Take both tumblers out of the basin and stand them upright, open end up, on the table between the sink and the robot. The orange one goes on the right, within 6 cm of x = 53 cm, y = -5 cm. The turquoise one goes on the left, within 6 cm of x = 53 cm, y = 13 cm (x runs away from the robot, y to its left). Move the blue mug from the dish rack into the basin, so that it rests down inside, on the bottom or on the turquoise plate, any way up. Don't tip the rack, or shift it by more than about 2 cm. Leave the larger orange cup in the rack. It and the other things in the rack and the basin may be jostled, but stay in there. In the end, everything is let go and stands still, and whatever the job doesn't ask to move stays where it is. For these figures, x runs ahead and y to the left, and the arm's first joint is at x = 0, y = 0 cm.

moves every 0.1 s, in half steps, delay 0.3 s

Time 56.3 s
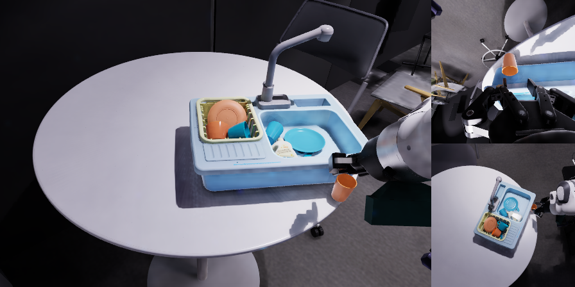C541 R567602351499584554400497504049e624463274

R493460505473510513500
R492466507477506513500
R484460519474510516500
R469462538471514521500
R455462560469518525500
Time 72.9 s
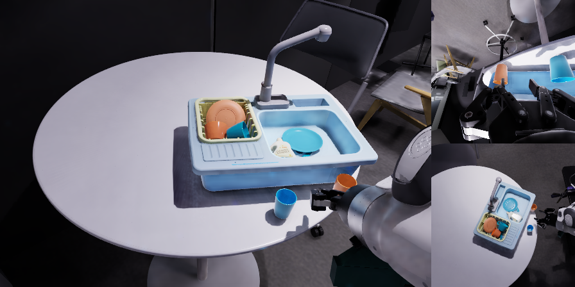C541 R562611342506567574400504505056e607467269

R529492501492490503500
R521496499492490503500
R520500501492490503500
R521500507492492503500
R520502508492492503500
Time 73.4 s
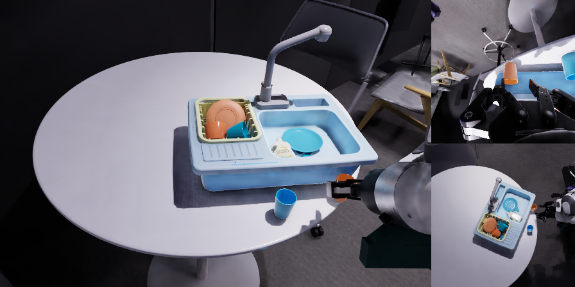C541 R568611345501573568400502500056e614465271

R517502511492492503500
R512502511494492503500
R510500507496494503500
R507500504
R504500500
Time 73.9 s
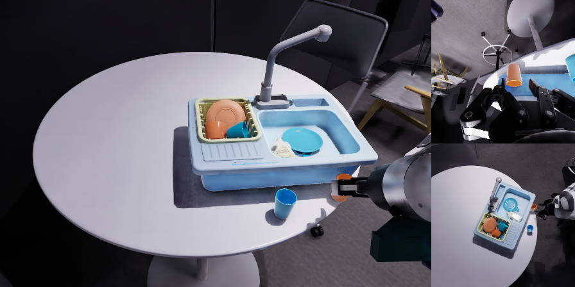C541 R570612346499576565400501497056e615465273

hold
hold
hold
hold
hold
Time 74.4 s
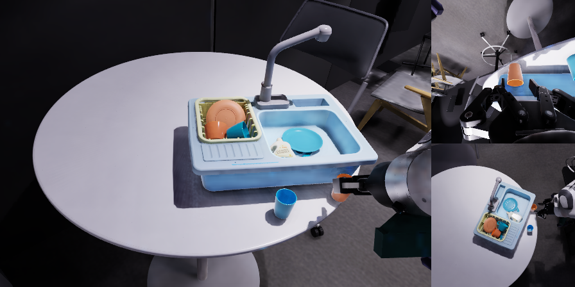C541 R571612347498577564400501495056e616465273

R497500496
R497498496
hold
hold
hold
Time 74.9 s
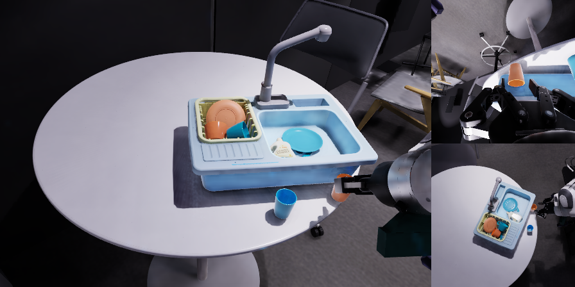C541 R571612347497577564400500495056e616465274

hold
R500508509
R499516515
R499518515
R497524519
R494528520
R492528520
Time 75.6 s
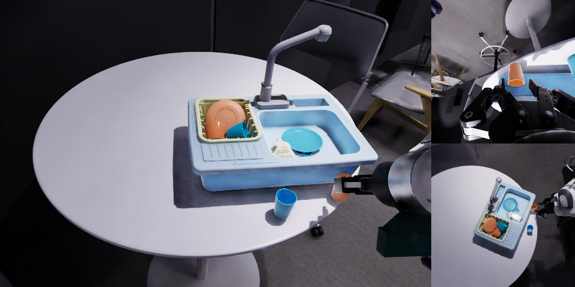C541 R571613348496577564400500495056e615465274

R493528519
R493528517
R493528517
R493528517e480518530
R493524514e485516528
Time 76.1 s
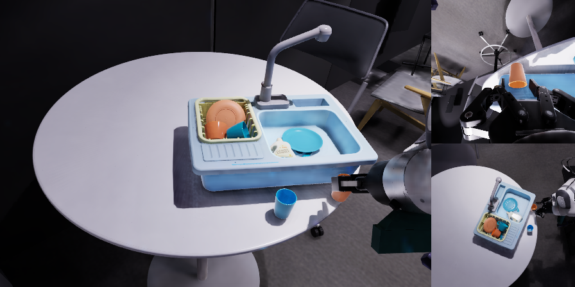C541 R571615351497576565400500495056e612467276

R494518511
R497514510
R496510507501498498460
R497510505502498496460
R497510505501498498460
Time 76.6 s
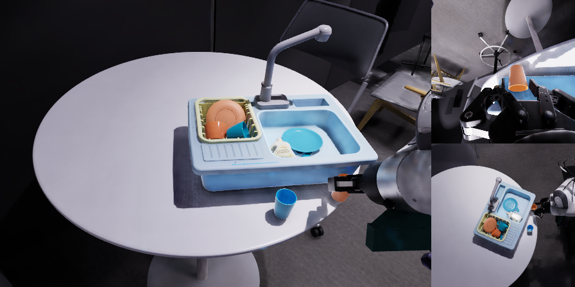C541 R571617352496577564400499495056e611468279

R497510505501500498460
R500510504501500498460
R500510504501500498460
R501510503499500497460
R502510501
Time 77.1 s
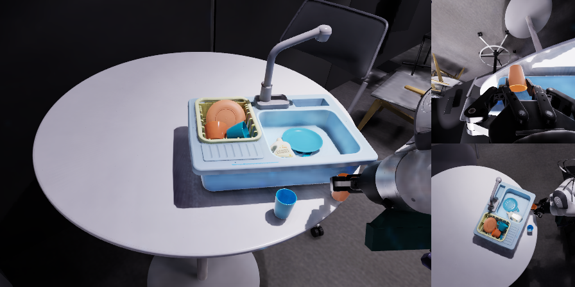C541 R570617352496577564400499494040e611468279

R503510499
R503510499
R503510499
R503510499
R503510499
R503510499
R503510499
R503510499
R503510499
R503510499
R503510499
R503510499
R503510499
R503510499
R503510499
R503510499
R502502501
R502496501498500499490
R503496504496500500490
R502496505494500499490
R503496508489500499490
R503498511488500498490
R503498511489500499490
R504498509492500498490e510500512
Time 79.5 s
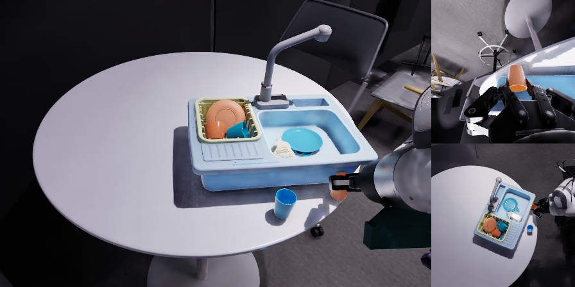C541 R570617353496577563400499494040e611469280

R503498506495502497490e509500509
R504498505
R505498503
R504498502
R504498502
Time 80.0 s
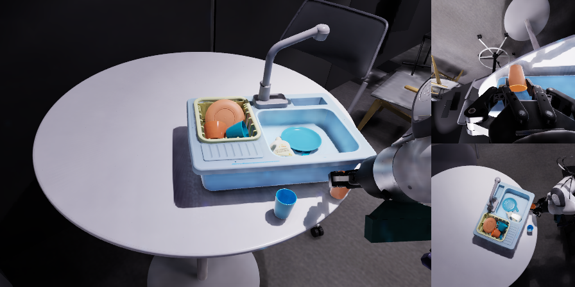C541 R570617354495579561400499494040e612469281

R504498502
R504498500
R504498500
R504498500
R504498500
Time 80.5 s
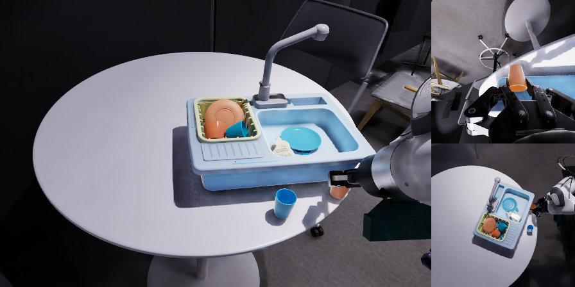C541 R570617354496580560400500494040e612469281

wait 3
R503502499
R503504499
R503504499
R503504499
R503504499500500500518
R503504499500500500518
R503504499500500500518
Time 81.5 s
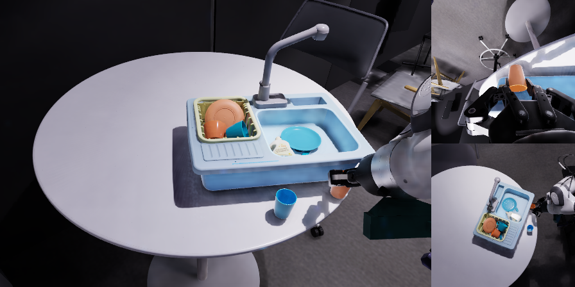C541 R570617354497580560400500494040e612469282

R501502498500500500512
R495498497
R490496497
R490494497
R490494497
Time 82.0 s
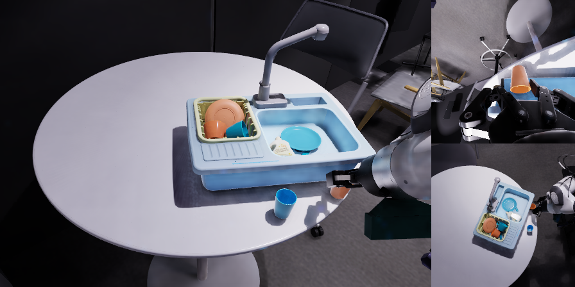C541 R572618355498581559400501495058e612469282

R492494498
R494496499
R496496500
R498496499
R499470488
R501446476
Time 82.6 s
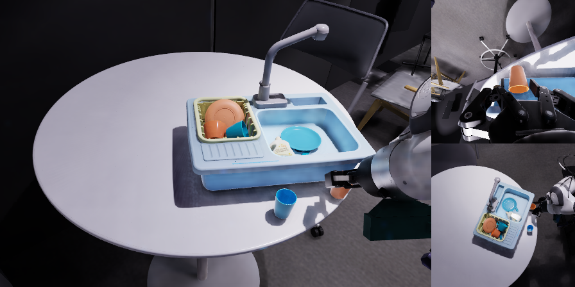C541 R570618354497580559400501494058e612469281

R500420469490500502500
R504402462479502501500
R506410471470502500500
R510434480473500500500
R511454488473500500500
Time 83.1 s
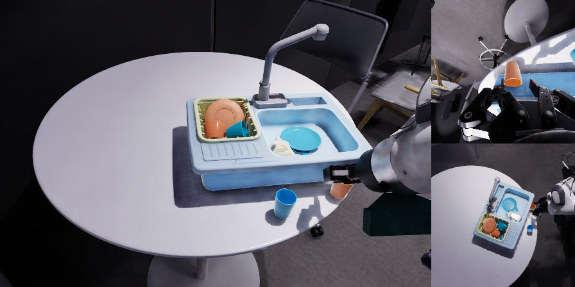C541 R567609352497584555400499496058e618465277

R514474489474500498500
R510480494472500497472
R510484494474498498472
R507480495470500498475
R507484490472498497486
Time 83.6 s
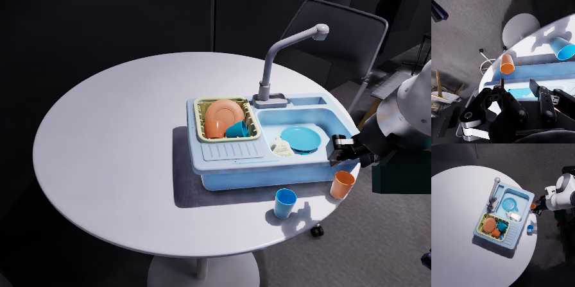C541 R566599352496591541400497498050e626462272

R503476490463500497500
R496466491455500495500
R471456503451500504500
R448450514450498510500
R432460523459496519500
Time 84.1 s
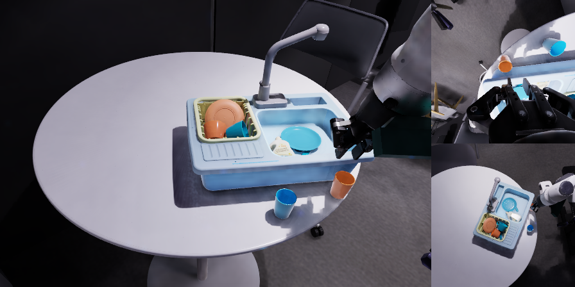C541 R565595354495597522400495501030e627461271

R420476533467496524500
R422494538475498526500
R421506544483498527500
R417510547488498528500
R418512545492498529500
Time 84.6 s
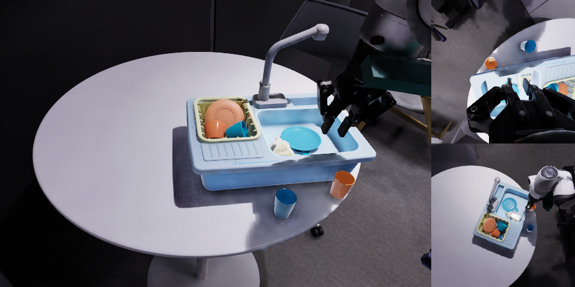C541 R552585359479598503402479504030e624462273

R414510548495500531500
R412512551499500533500
R414512552501500532500
R418522550500500530500
R424530546500500527500
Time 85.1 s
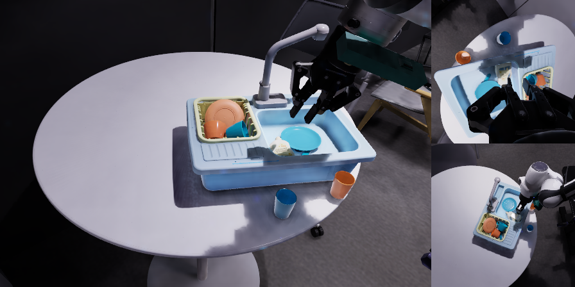C541 R537583368460592502409460505030e617466279

R433536542499502524500
R442536538501502521500
R461530527500500513500
R468530522499500511500
R472530515500500509500
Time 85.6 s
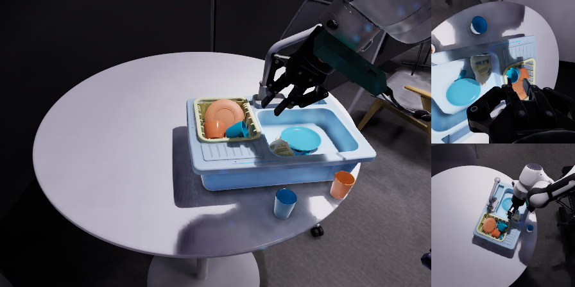C541 R526585374447584504416446505030e612470285

R475532514498500508500
R476532512499500506500
R478532511499500506500
R478532511499500506500
R481532510499500506500
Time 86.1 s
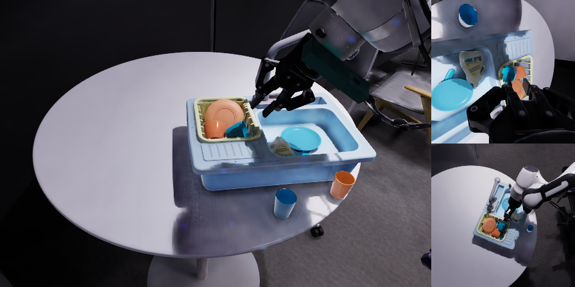C541 R522588376444583504417444505030e609473288

R483528511499500506500
R486524509
R488520505
R491518504
R492516503
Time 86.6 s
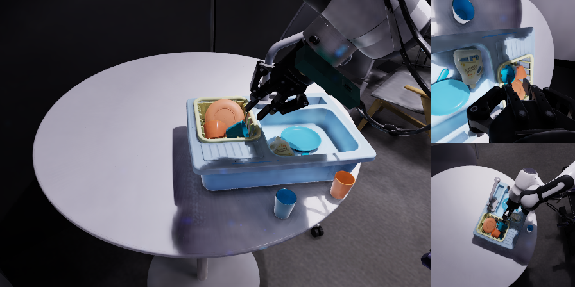C541 R520590378442582504418442504030e607475290

R492516503
R492516503
R494514503
R496510503
R498504504
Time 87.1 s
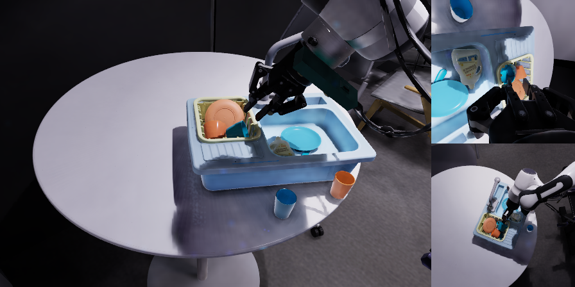C541 R520591378442581504419441505030e607476291

R499500502
hold
hold
hold
hold
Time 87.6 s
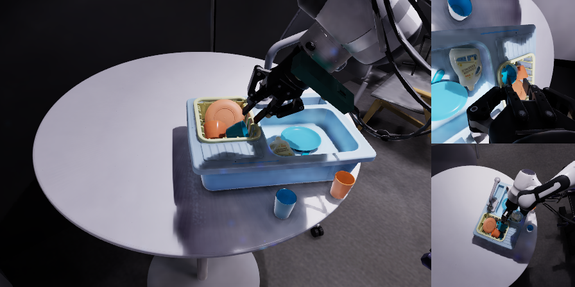C541 R519593379441581504420441505030e606477292

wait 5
R494506495500502500500
R487512495500506500500
R480520494
R478528495
R478534500
R476536503
R474534507
R473532509
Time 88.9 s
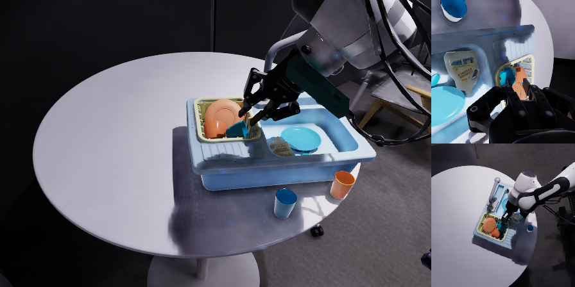C541 R517595377441580505420441507030e605478293

R479524510
R484516510
R489510508
R490506506
R493506505
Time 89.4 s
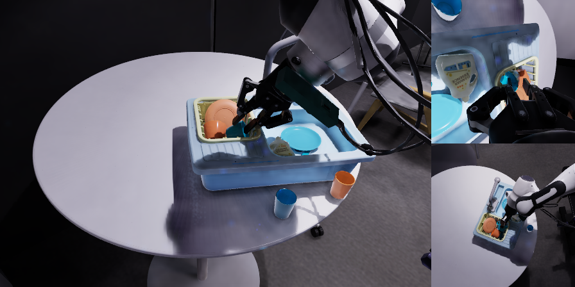C541 R514599377441581505420441507030e603480295

R488502505
R484498505
R480494503500500500481
R480490503500502500481
R485492503499502497473
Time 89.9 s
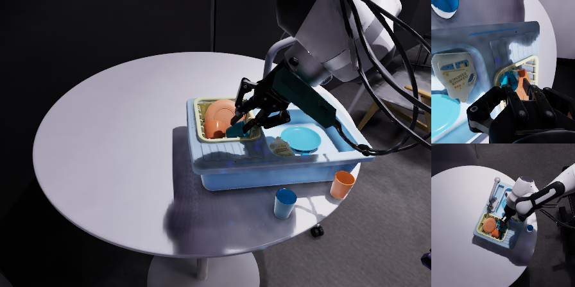C541 R512599378441580505420440507028e602481295

R489494503499502497483
R494500503497502496491
R497502501497502496495
R499504502497502496495
R499504502497502496495
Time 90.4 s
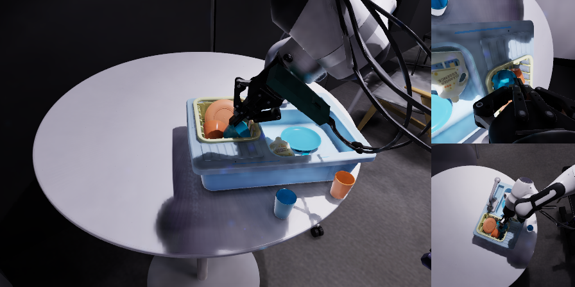C541 R510597378440580506421439506004e601481295

R500504500
R499504502
R500504500
hold
hold
hold
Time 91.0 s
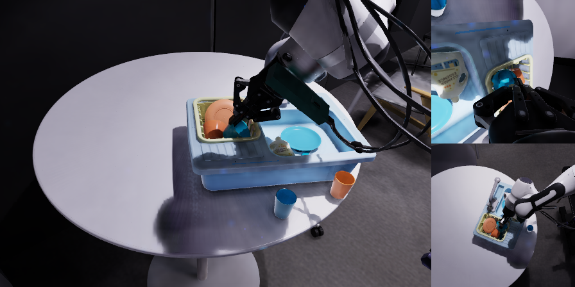C541 R510597379441580506420440507004e601482295

hold
hold
hold
hold
hold
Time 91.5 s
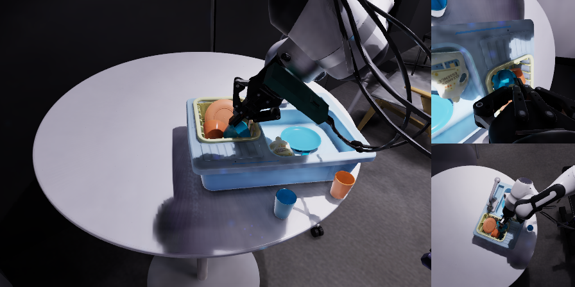C541 R510598379441581506420441508004e601482295

R493476501
R487452502
R494418499498500495495
R504392493497500492495
R542406484497500480495
R578432475494500472495
R592462471493500469495
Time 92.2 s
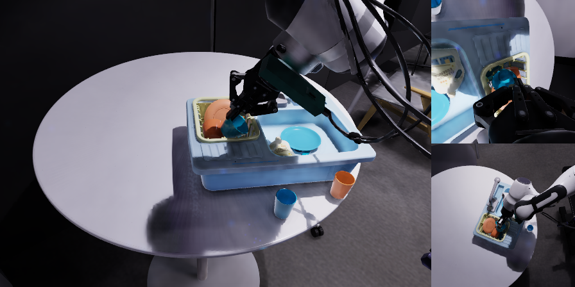C541 R507592380444583506418444507004e601480293

R606486465492500467495
R612498461492500464495
R606500460492502467495
R609498460492502467495
R610496458492500467495
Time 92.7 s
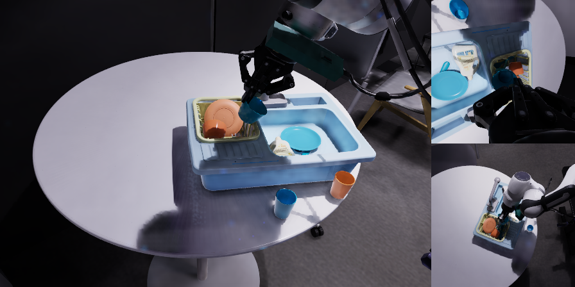C541 R521585380464593505407464507004e605475287

R605494458492500469495
R605494458492500467495
R608496457492500467495
R601496458492500469495
R598510458492500469495
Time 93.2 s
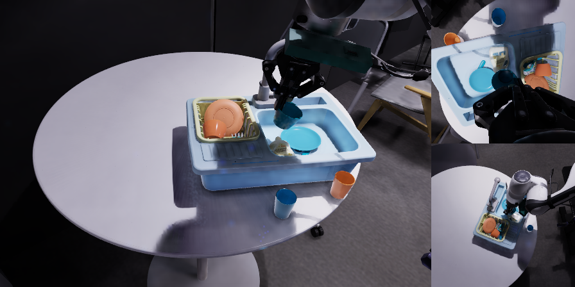C541 R539587378487599503401487509004e607473285

R595522459492500469495
R584526460492500471495
R563542465494500477495
R542552472495500484495
R530558477495500488495
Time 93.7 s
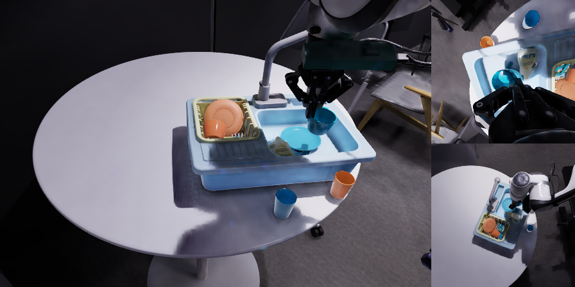C541 R555591374509600501401508509004e607472284

R523552482496500491495
R515544485497500494495e478514502
R507534490e481512502
R502526492
R499522493499500502495
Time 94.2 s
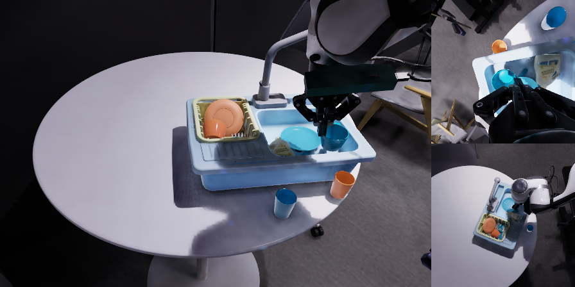C541 R560601372517598498402518509004e604475285

R499520493
R497520492
R497518494498500504495
R497518492
R495512493
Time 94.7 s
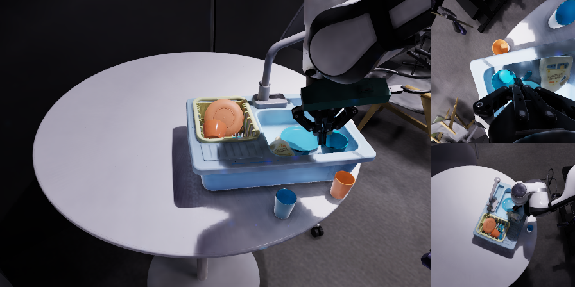C541 R560606372520598499402520509004e601477286

R495506493
R495500493
R495498493
R495498493
R496498491
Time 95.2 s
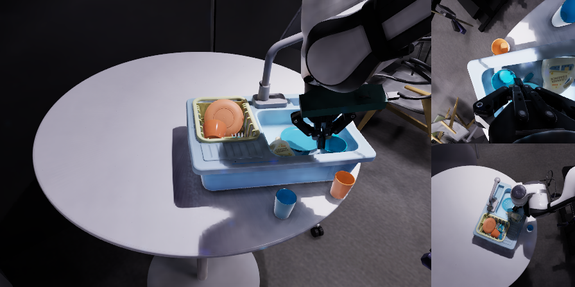C541 R561608372521598499403521508004e599478287

R497498492
R499498493
R501498494
R503498495
R503498495
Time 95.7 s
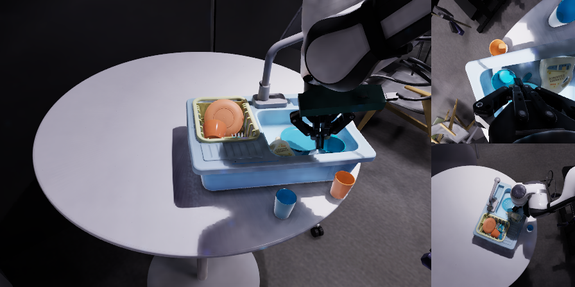C541 R560608372519598499402519510004e599478287

R503498495
R503498495
R502496496
R501498498
hold
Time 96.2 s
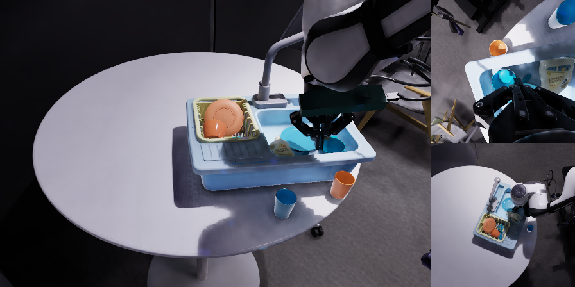C541 R560608371518598498402518509004e600477287

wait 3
R500504500
R500508500
R500512500
R499516502
R499514502
R498512504
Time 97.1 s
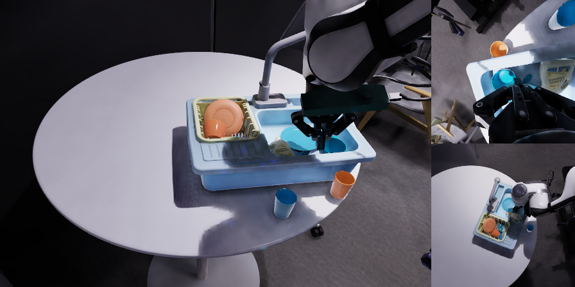C541 R560608371518598498402518509004e600477286

R498510504499500497518
R495510504499500497518
R495510504499500497516
R497510505499500497507
R497508505
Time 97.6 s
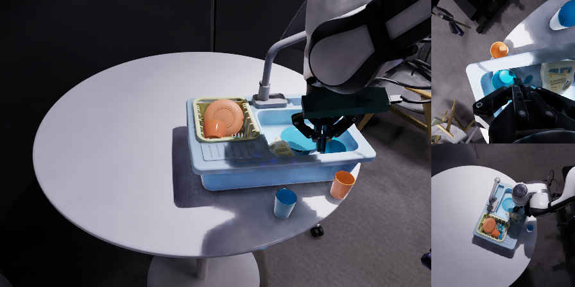C541 R560609370518598498402518509019e600477286

R496506507
R496502507
R497500505
hold
hold
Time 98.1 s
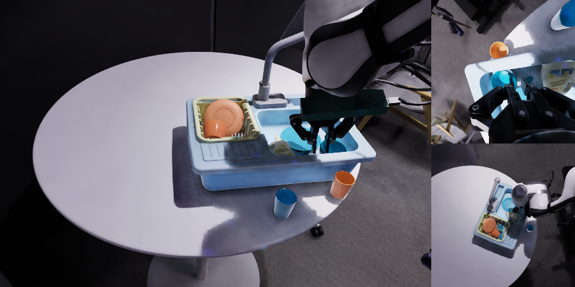C541 R560610371519598498402519508022e599478287

hold
R497472496
R493448496
R491414486
R495388475
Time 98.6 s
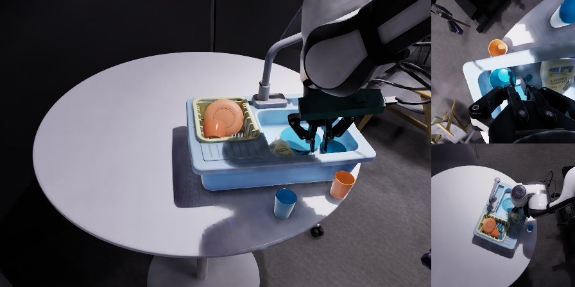C541 R560610372519598498402519508022e600478287

R503374459502502501528
R512372450503502499528
R520386448504502497524
R526404446504500497515
R527440456504500497505
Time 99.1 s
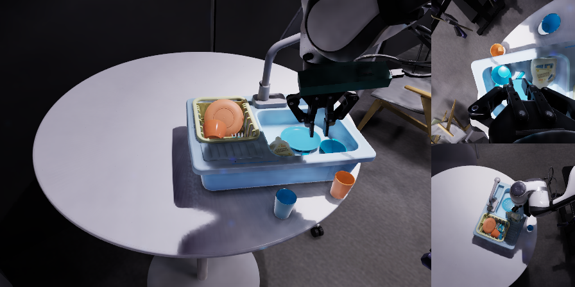C541 R556591369517598497402517508039e605472282

R526470468
R524490479503502495500
R523500485503502495500
R520500488504502493500
R519500490505500496500
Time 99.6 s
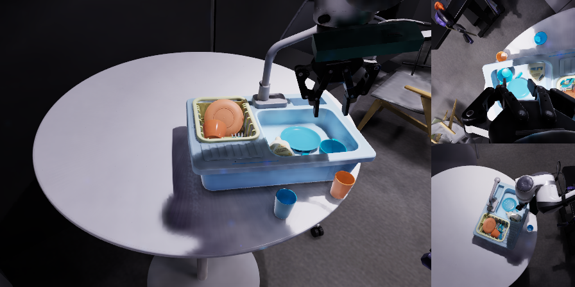C541 R557581364516599496402516508049e612467278

R514496489
R509494491
R505494496
hold
hold
